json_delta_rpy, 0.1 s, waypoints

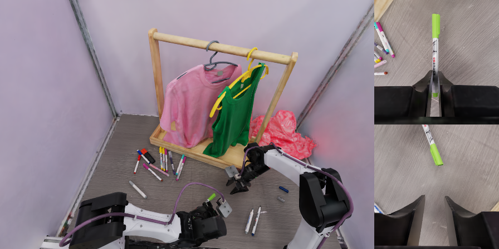R 265 -112 80, -30 71 -64, 91 42 5, 32. L 171 17 65, 74 -26 -62, -62 -61 -48, 9. Camera -104 59 864, 68 4 -73, 7 -100 1

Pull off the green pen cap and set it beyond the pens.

{"right": {"position": {"x": -21.3, "y": 14.7, "z": -0.8}, "rotation": {"roll": -1.3, "pitch": 2.4, "yaw": 5.4}, "grip": 0.36}, "left": {"position": {"x": -11.8, "y": -16.2, "z": 15.5}, "rotation": {"roll": -2.2, "pitch": -3.1, "yaw": -5.6}, "grip": 0.00}}
